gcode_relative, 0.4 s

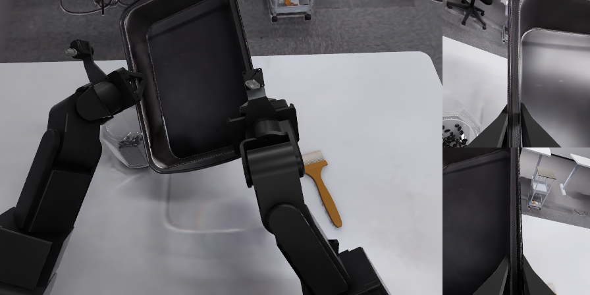R 533 -89 273, 90 11 -42, 20 -96 17, 12. L 611 147 227, 82 -33 -47, 0 -82 58, 12. Camera 212 -64 720, 46 6 -89, 7 -100 -3

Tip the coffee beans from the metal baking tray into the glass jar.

T1 G91 G1 X-19.6 Y-24.4 Z-34.3 A3.6 B4.5 C-2.5 S0.0
T2 G91 G1 X-14.0 Y-25.1 Z-28.0 A3.3 B4.6 C-2.1 S0.0
